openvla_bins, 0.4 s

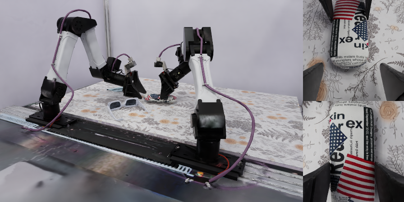R 54 -30 1131, -75 58 31, 22 -23 95, 61. L -46 -39 1147, 96 26 -13, -21 32 -92, 80. Camera 383, 0 -94 -33

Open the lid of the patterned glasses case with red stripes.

128 128 128 128 128 128 61 137 136 127 127 125 127 234
